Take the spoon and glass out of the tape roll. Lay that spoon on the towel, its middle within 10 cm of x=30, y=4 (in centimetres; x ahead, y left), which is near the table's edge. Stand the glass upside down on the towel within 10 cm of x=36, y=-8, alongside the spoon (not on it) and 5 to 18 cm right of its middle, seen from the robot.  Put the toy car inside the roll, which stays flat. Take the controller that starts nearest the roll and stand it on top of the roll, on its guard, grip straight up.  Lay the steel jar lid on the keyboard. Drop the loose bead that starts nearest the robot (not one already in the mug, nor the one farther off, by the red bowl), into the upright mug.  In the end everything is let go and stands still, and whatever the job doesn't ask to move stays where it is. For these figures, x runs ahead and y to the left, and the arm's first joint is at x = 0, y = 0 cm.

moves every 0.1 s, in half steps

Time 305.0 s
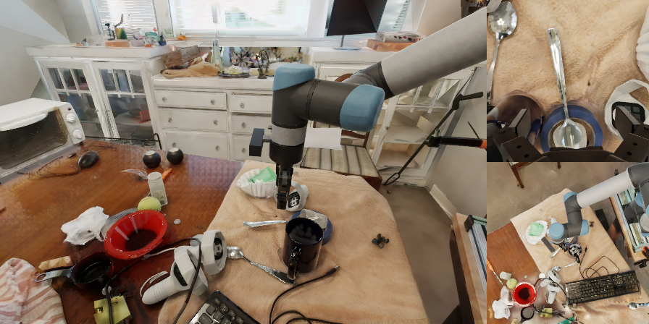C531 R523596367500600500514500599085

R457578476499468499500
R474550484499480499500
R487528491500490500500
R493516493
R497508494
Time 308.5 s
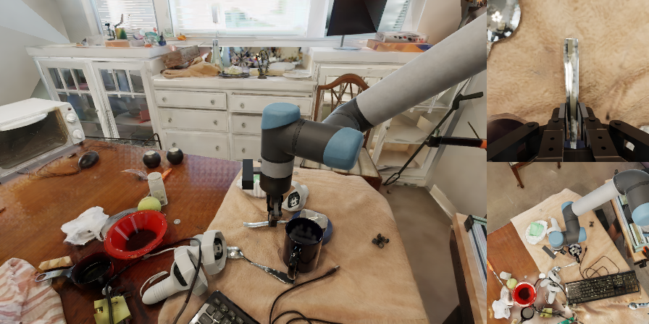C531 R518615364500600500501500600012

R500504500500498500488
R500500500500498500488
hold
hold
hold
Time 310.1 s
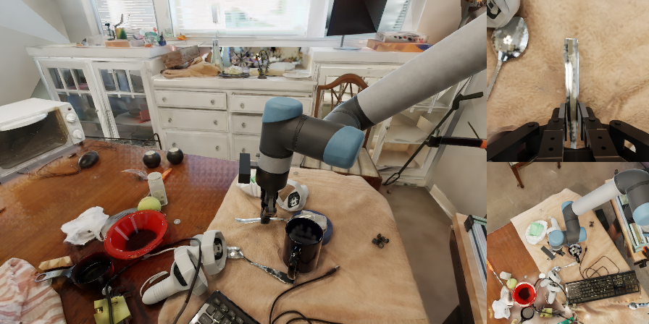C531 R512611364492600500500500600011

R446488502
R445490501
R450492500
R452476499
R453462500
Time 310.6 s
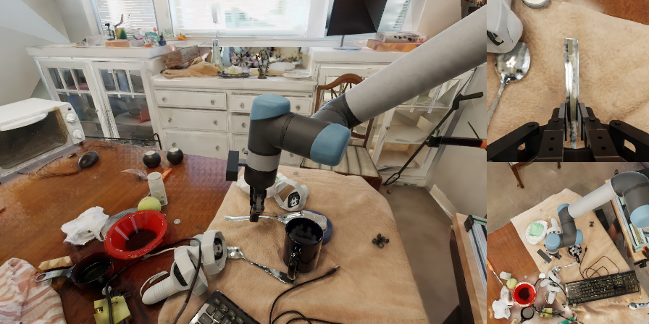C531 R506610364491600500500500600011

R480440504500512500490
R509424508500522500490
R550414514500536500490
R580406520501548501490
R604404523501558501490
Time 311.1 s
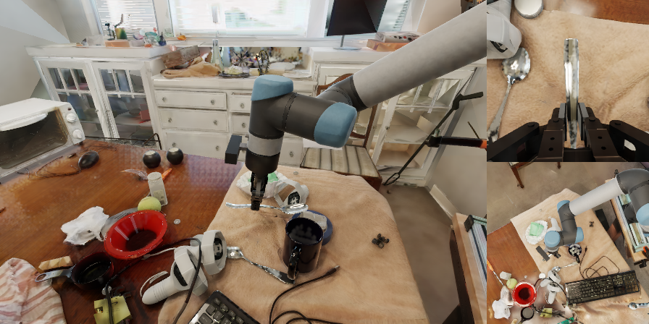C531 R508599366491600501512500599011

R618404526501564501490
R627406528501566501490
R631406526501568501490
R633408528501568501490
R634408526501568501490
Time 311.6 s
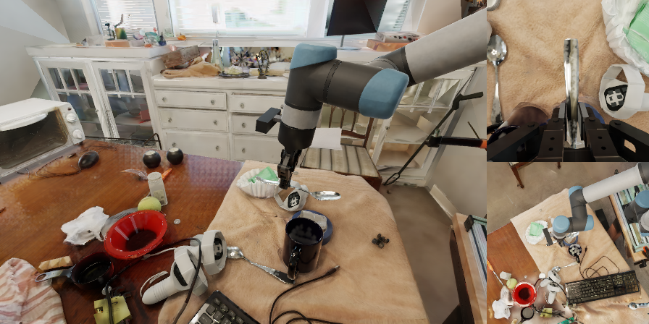C531 R527585370491600504545500589011

R601430520500552500490
R570450513500536500490
R540470507500520500490
R521484503500510500490
R510492501
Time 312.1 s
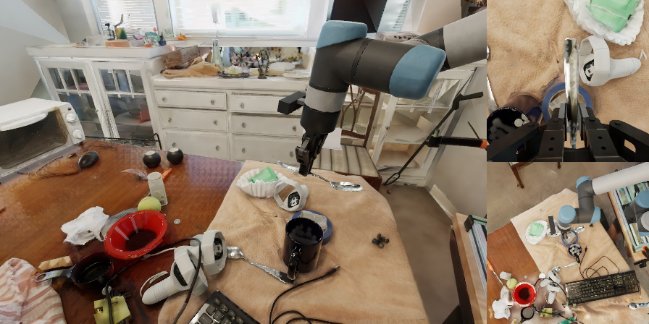C531 R537579372492600506560500580011

R506494500
R503496500
hold
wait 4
R506514497500504500490
R529544486500516500490
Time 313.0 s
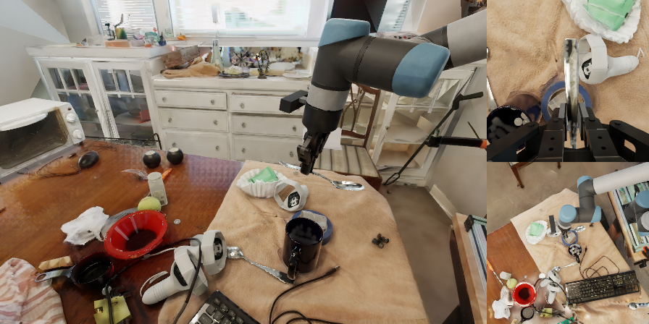C531 R538578372492600506561500579011

R563586471500532500490
R602628450500548500490
R639660427501564501490
R662674408501572501490
R632636423501558501490
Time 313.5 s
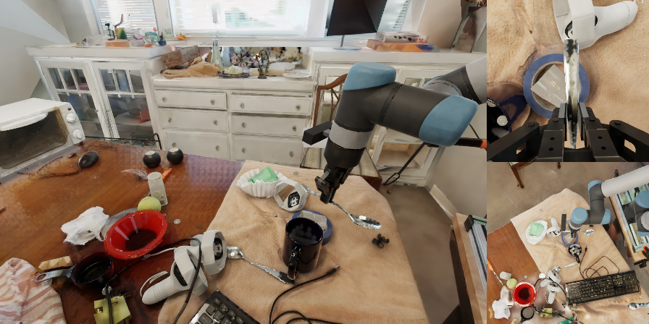C531 R551595365494600507577500564011

R636624416501556501490
R624606419501550501490
R604584430501542501490
R575558449501530501490
R546534469500520500490
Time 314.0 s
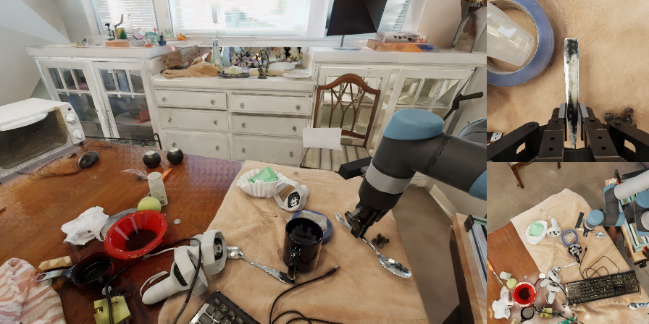C531 R571612352496599509591500540011

R523516484500510500490
R511508494
R504502498
hold
hold
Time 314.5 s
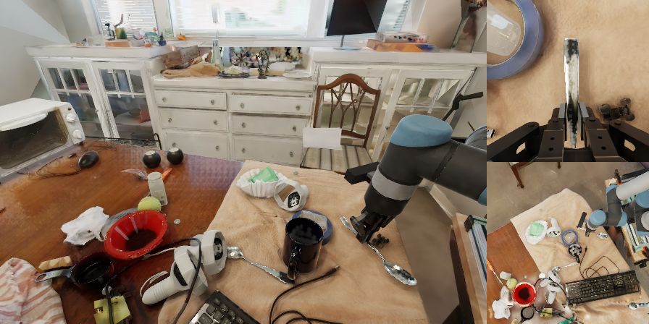C531 R573614351496599509593500538011

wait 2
R500508500
R500516500
R500522500
R500526500
R501522499
R501516499
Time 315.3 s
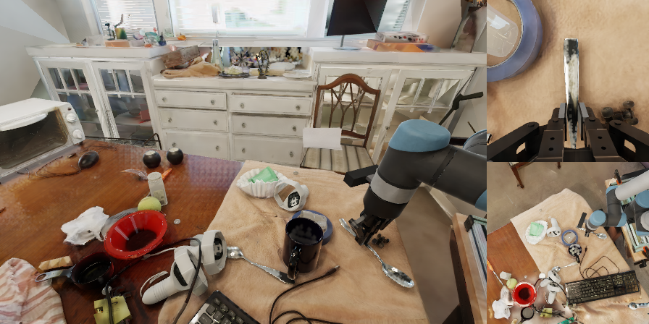C531 R573616351496599510593500537011

R501510499500500500522
R501506499500500500522
R501504499500500500522
R501504499500500500522
R501502499500500500513
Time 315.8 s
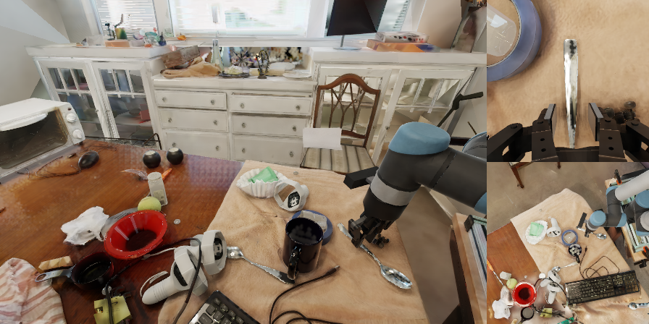C531 R573617351496599510593500537034

hold
hold
hold
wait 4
R497476503500500500533
R495452506500498500533
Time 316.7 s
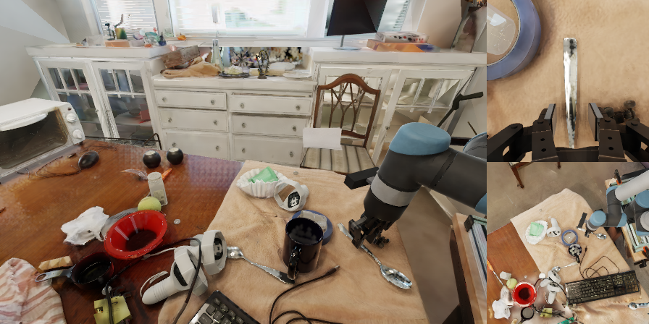C531 R573617351496599510593500537034

R480436522504486507533
R467428538510472515532
R454428553515460522518
R446430561518452528500
R440432570519448529500
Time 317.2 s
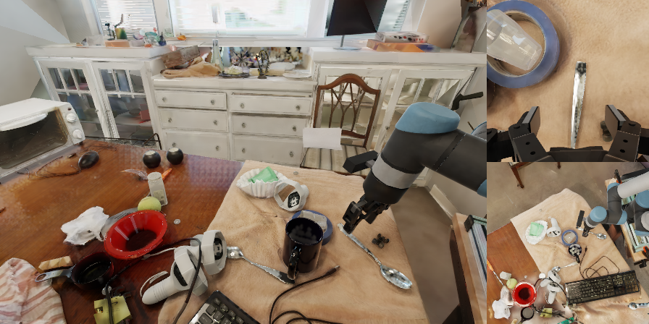C531 R569609355489599513588504548066

R438432573521448530500
R450448557516460523500
R465462541512472517500
R478476526509484511500
R486486515504492507500
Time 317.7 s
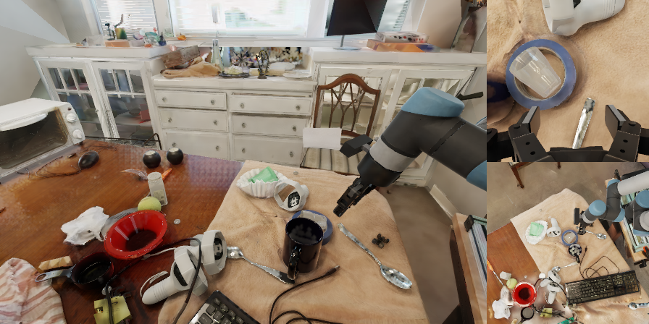C531 R563601363474595516575509566066

R492490509503496503500
R495492506
R496494504
R497496503
hold
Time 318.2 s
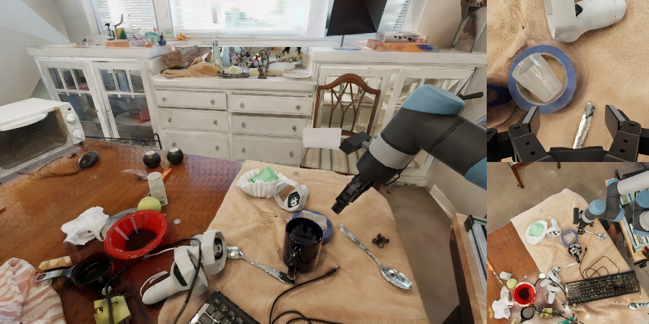C531 R562600364472595517573509567066

hold
hold
R503502497
R503502497
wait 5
R496504499500496503500
R487510502502488507500
R473516502503474514500
R459522506508460524500
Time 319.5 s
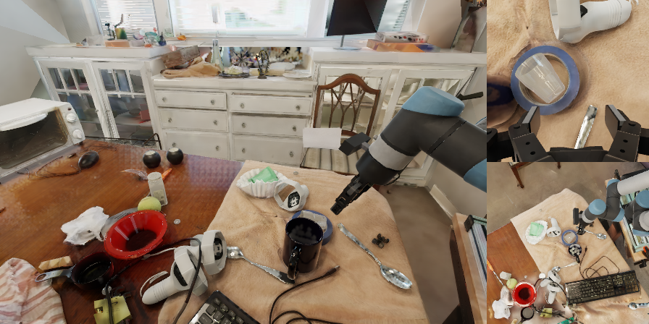C531 R560601364469594516570511571066

R448524506512446531500
R441522505518434539500
R439514504527426544500
R442506501533424547500
R448496498538426547500
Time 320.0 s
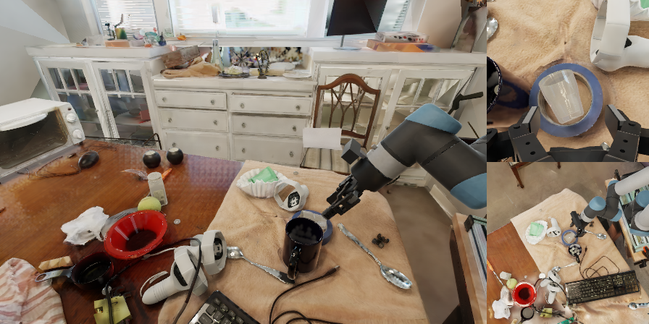C531 R552604365449586511544514589066

R457488496540434545500
R467484494538444538500
R477484495531458529500
R486488498520472519500
R493494499513484512500
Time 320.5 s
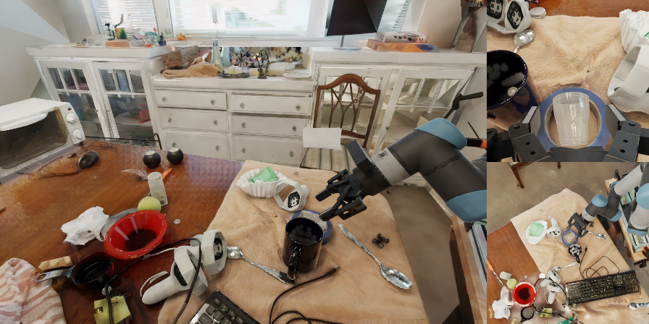C531 R547602364430571507512502599066

R496498499507492507500
R499500501
hold
hold
hold
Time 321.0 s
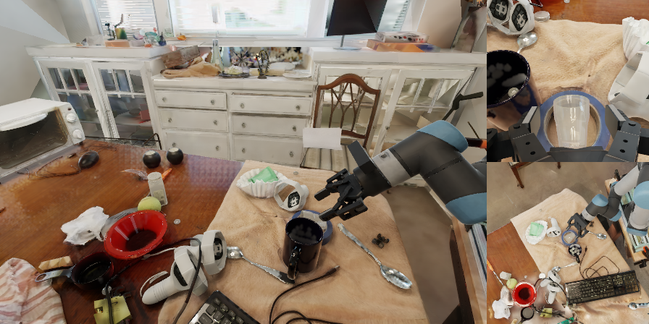C531 R546601364428569507510500600066

hold
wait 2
R496510499
R492522500
R487532499
R486536501
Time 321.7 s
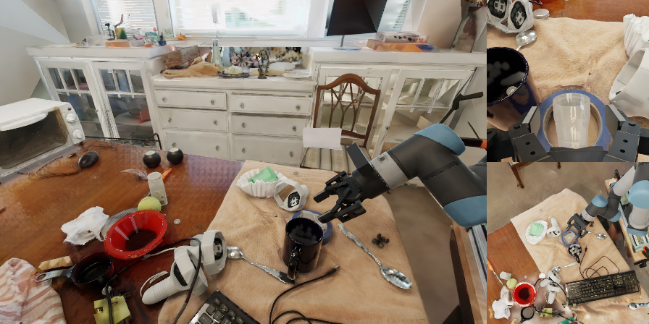C531 R546604364428569507510500600066

R485540502
R483542503
R485534502
R485536502
R485536502
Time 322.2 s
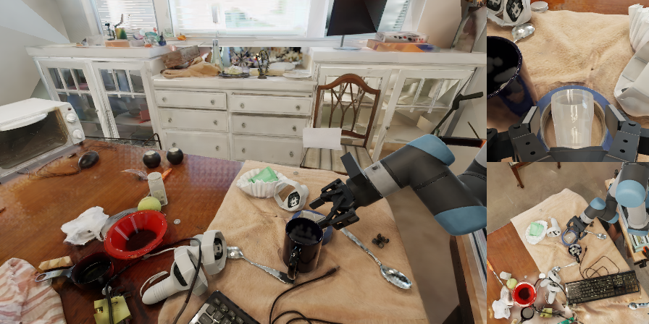C531 R544609364428570507510500600066

R486532503
R489524503
R492514503
R494508503500500500460
R496502502500500500460
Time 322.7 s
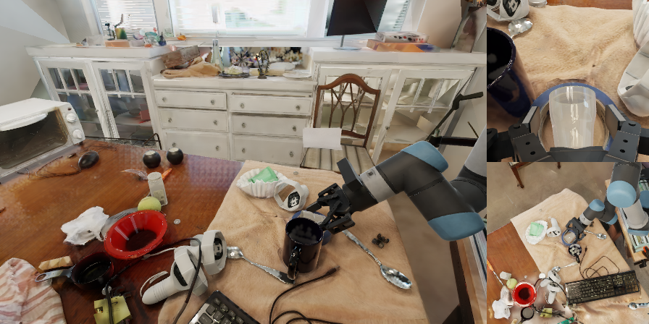C531 R543613364428570507510500600066

R497500500500500500460
hold
R497500500500500500460
R499500501500500500460
R499500501500500500460
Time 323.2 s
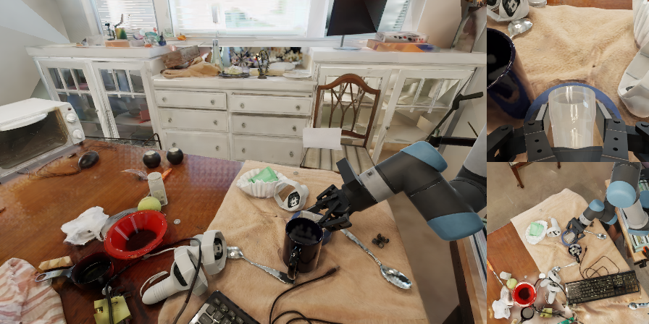C531 R542613364428570507510500600046

R500500500500500500460
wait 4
R500480500
R500458500
R504448501496504493490
R510442504492508488490
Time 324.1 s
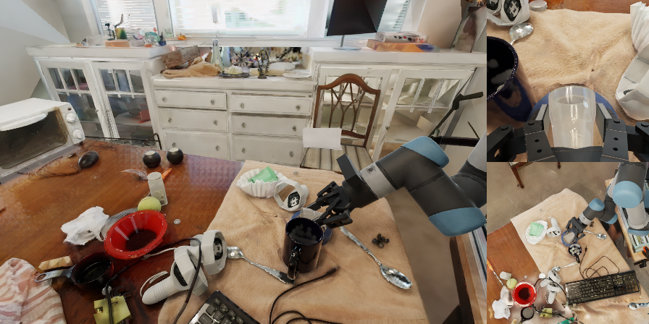C531 R542610364429570507510501599046

R514452505485514475490
R516462507479518467490
R519470506473522459490
R519476506471524454490
R521478506469526452490
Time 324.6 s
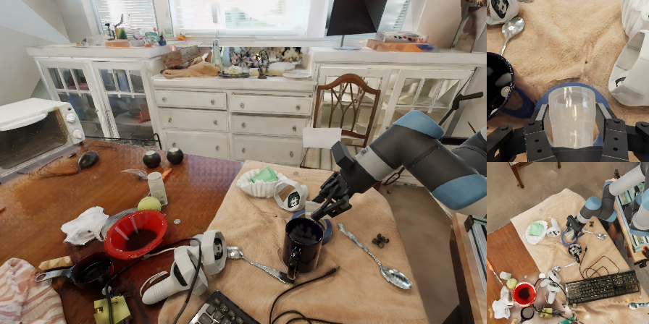C531 R544605365441581504519509598046

R523480508470526450490
R523480508468526449490
R523480508468528449490
R523480508468528449490
R524478509468528449490
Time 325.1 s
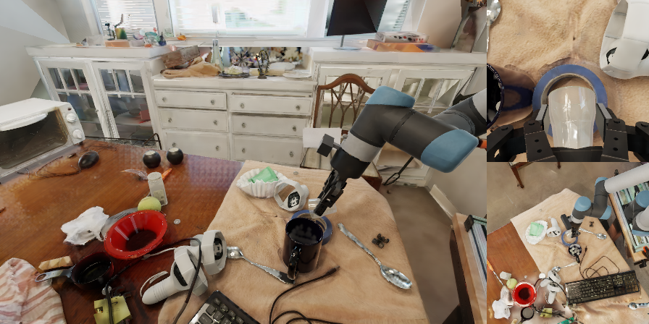C531 R548603366467594495538518591046

R524478509470526450490
R524478509469526452490
R524480506467526450490
R524482506467526450490
R524482506467528450490
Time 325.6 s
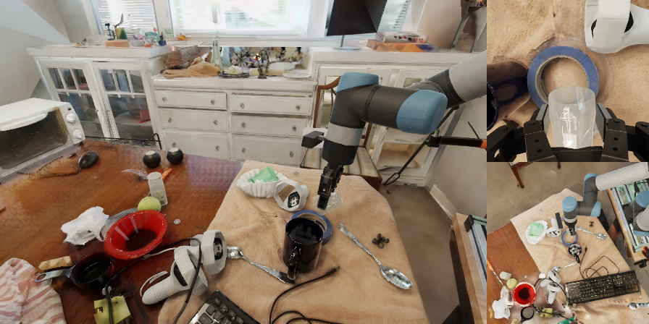C531 R552600367491598481555521581046

R523482508468528449490
R517486505476520461490
R512488505483514474490
R506492503490508485490
R503496503496504493490
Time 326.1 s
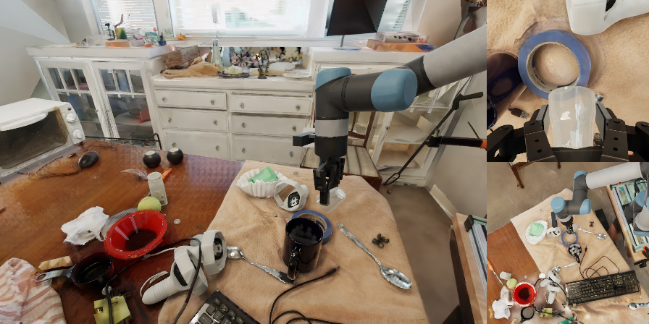C531 R554599368506595470566519572046

hold
hold
hold
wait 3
R517512511497504492490
R561538537485518472490
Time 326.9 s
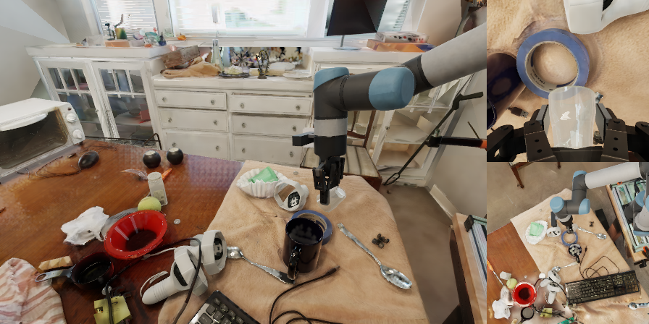C531 R555599369508595469568518571046

R618568567471534449490
R670588585458546428490
R696590586450548421490
R677572569455540431490
R628548545467528450490
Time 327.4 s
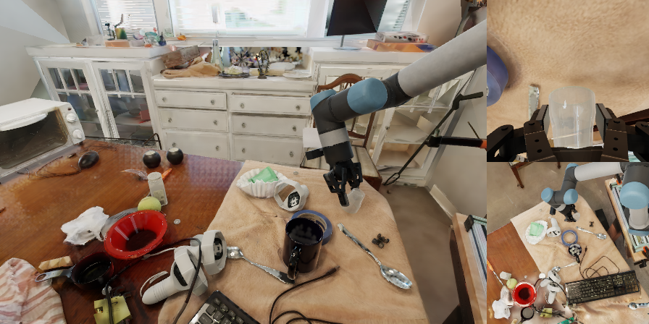C531 R575609379527583450583506555046

R580528525479516470490
R541514511488508483490
R520506505494504492490
R509502503
R504502501
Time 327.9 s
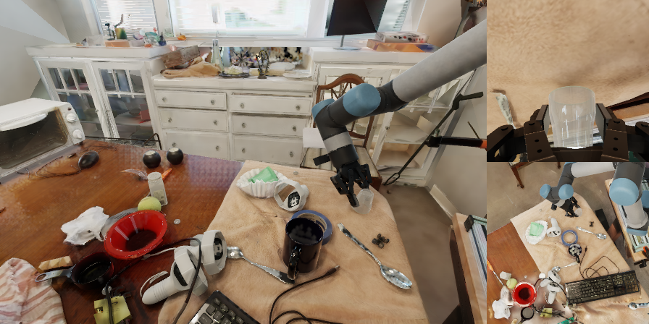C531 R585613382533574441587500549046

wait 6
R499504499
R499506499
R499506499
R499508499
R500510497
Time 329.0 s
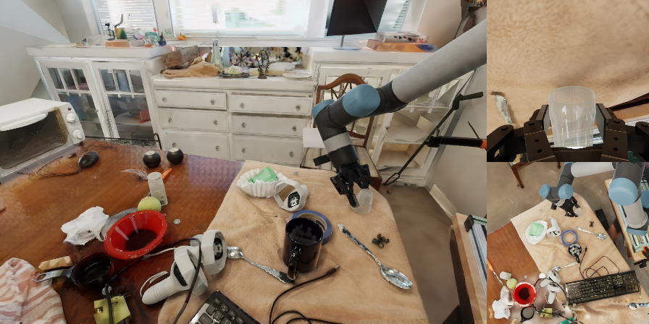C531 R585613383533574441587499548046

R500508497
R501508496
R501508496
R501510496
R501508496
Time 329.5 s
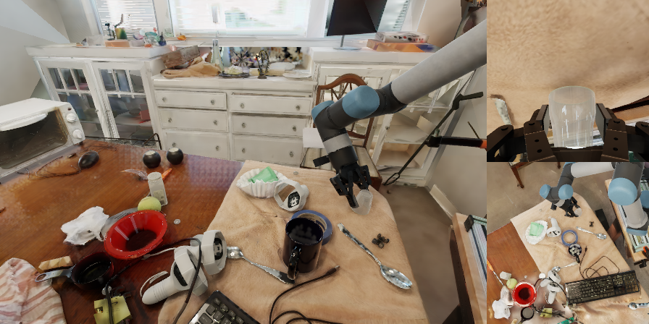C531 R585614383533574441587499548046

R501510496
R501510496
R501510496
R501510496
R501510496
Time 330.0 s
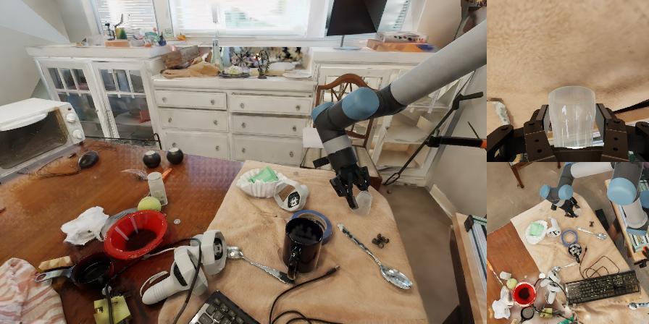C531 R585615383533574441587499548046

R501508496
R500500500
hold
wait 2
R500498500500500500526
R500500500500500500526
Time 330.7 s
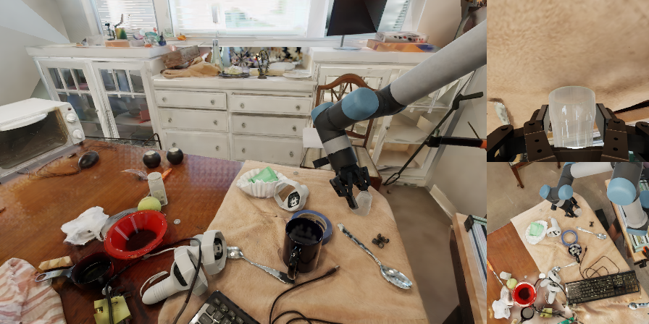C531 R585615383533574441587499548046

R500500500500500500526
R500500500500500500526
R500500500500500500521
R500500500500500500506
hold
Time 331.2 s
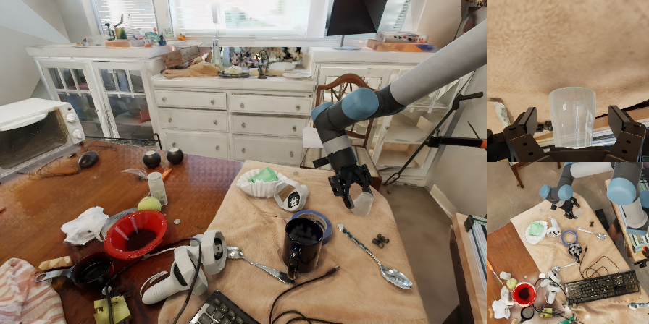C531 R585615383533573441587499548072

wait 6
R495480509
R489458517
R484440526
R480426533
R478416532
R478412529503502500500
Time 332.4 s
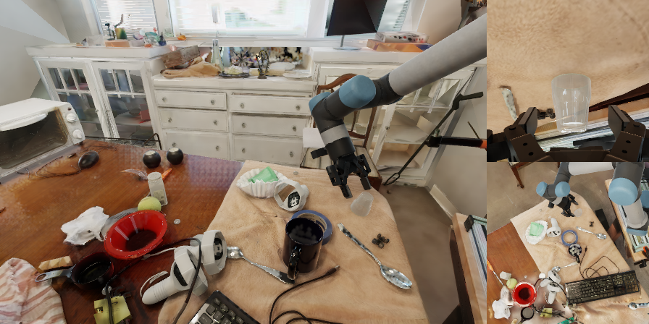C531 R583607387533573441587499548072

R486416503510516498473
R495422479518528498473
R498442473515526498473
R501462476513520498490
R501478484508512500487
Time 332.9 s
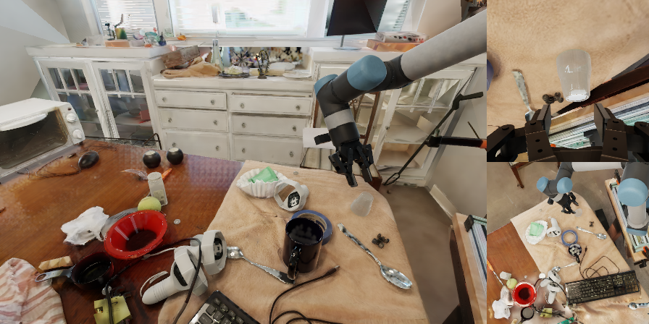C531 R582597385528576442592496540044

R501490490506506500500
R501494496
R501498496
R501498499
hold
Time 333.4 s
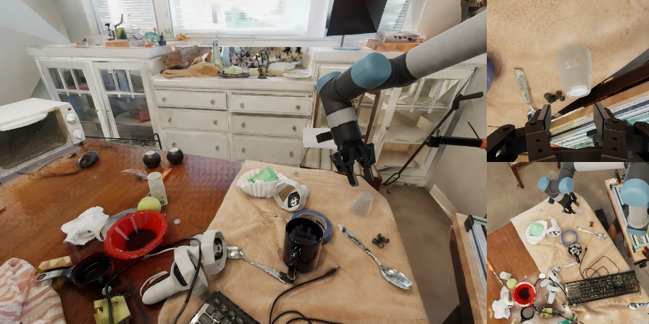C531 R582596384527578443592495538044

hold
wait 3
R503486479507514498500
R507472457514528497500
R507472457514528497500
R504478466511522497500
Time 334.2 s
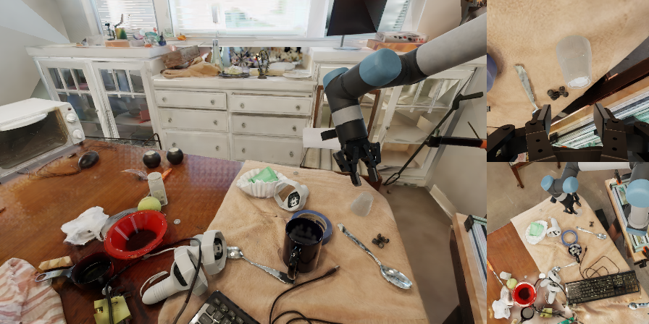C531 R582594382524579444595493531044

R503486479507514498500
R501494490504506498500
R500496494
hold
hold
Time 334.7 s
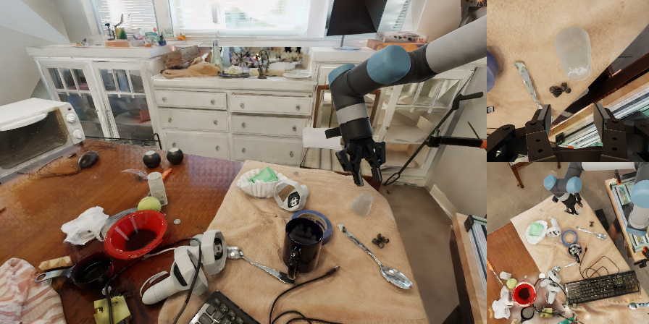C531 R583593379522581445596491526044

hold
R499502499500502500500
R500508494506506497500
R500514489513514495500
R501522479521522489500
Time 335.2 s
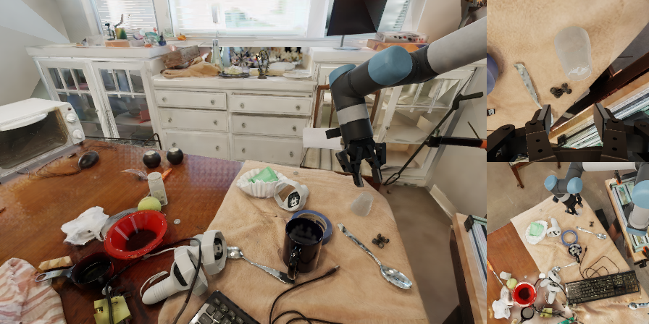C531 R583593378521582447597490523044

R500530470529532486500
R502538463538542483500
R503544456543552483500
R505548450549560483500
R505550445552568485500
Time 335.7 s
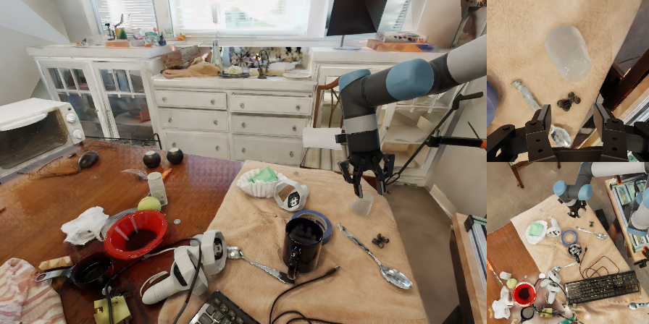C531 R583598373518589457598480501044

R508550442553574487500
R509550437552578491500
R512548437551580495500
R513544436550578500500
R513540439545576504500
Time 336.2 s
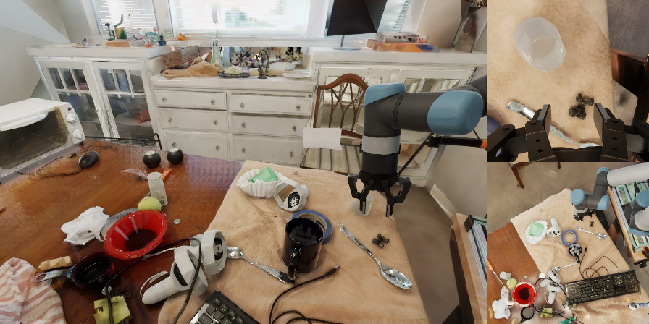C531 R584606363510597480587482454044

R513536442541572506500
R514530447536566509500
R514524453530558509500
R513520463524546509500
R510514471516534507500
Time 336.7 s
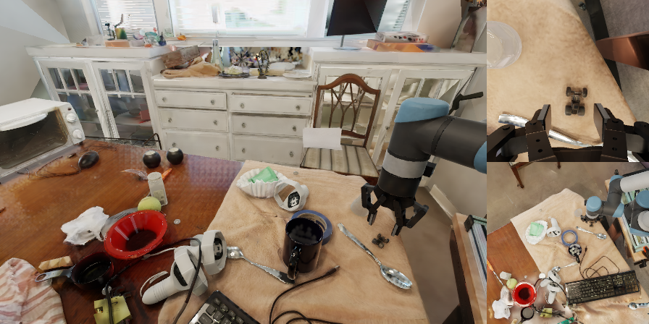C531 R586611356502600496567496426044

R506508481510522504500
R504506490506512503500
R503502494503506500500
hold
hold
